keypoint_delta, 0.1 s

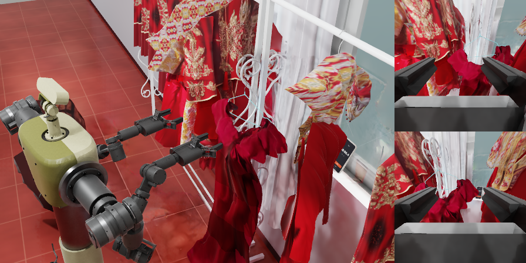R 75 1048 1467, 78 2 63, 62 2 -78, 78. L -95 1057 1681, 77 3 63, 63 0 -77, 78. Base. Camera 2298, 0 56 83, 100 0 0

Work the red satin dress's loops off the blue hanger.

R500500500 L500500500500500500500500500 B510500501
